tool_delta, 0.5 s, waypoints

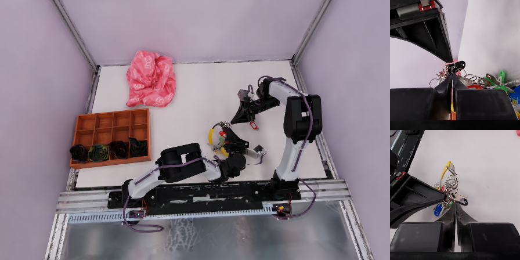R 169 833 481, -92 31 -25, -22 15 97, 3. L 154 848 440, 21 2 98, 15 99 -5, 2. Camera 947, 0 89 47, 100 0 0

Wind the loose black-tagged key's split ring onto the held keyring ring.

R501504493491488508497 L492504498496496475498
